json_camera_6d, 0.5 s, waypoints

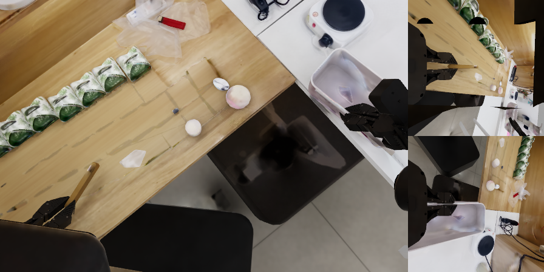R 335 -49 772, -27 -19 94, 67 -74 4, 3. L -331 168 804, 42 -44 80, 86 48 -18, 14. Camera 855, -7 -21 -98
{"right": {"position": [0.335, -0.049, 0.772], "rotation": [-0.690, -0.645, -0.330, 0.672, -0.739, 0.039], "gripper": 0.003}, "left": {"position": [-0.331, 0.168, 0.804], "rotation": [0.303, -0.757, -0.579, 0.857, 0.482, -0.181], "gripper": 0.014}}

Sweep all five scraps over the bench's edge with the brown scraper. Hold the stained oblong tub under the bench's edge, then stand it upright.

{"right": {"position": [0.267, 0.002, 0.773], "rotation": [-0.889, -0.231, -0.397, 0.190, -0.972, 0.140], "gripper": 0.000}, "left": {"position": [-0.312, 0.127, 0.809], "rotation": [0.386, -0.702, -0.599, 0.764, 0.607, -0.220], "gripper": 0.000}}
